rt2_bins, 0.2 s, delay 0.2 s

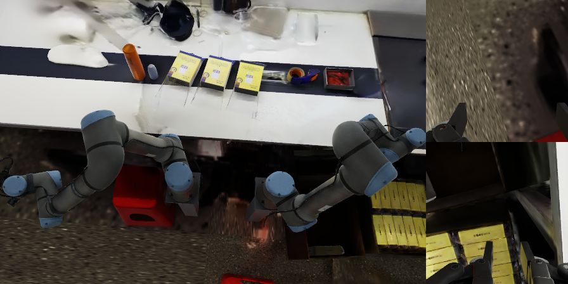R 209 -771 40, 1 -6 -100, 98 -17 2, 30. L -99 943 111, 9 46 -88, 95 -31 -7, 88. Camera -328 45 1475, 37 3 -93, 8 -100 0

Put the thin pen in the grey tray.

0 53 150 58 145 136 117 167 128 128 128 128 128 128 0
